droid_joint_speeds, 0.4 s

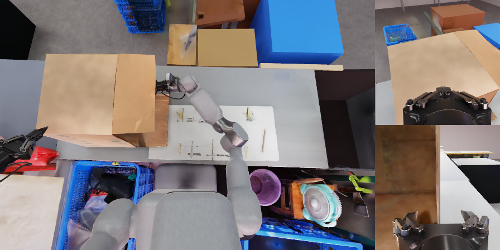R joints -3 86 -27 47 33 -6 -53, 604 257 86, 4 96 -28, 100 -4 0, 86. L joints 31 77 25 -105 -117 10 70, 298 442 462, 75 -32 -59, -37 -93 3, 0. Camera 154 -24 1081, 24 1 -97, -1 -100 -1

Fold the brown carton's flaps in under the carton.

[-0.02, -0.47, 0.00, 0.56, 0.19, -0.20, -0.02, 0.00, -0.08, -0.17, -0.07, 0.09, 0.15, 0.04, -0.03, 1.00]
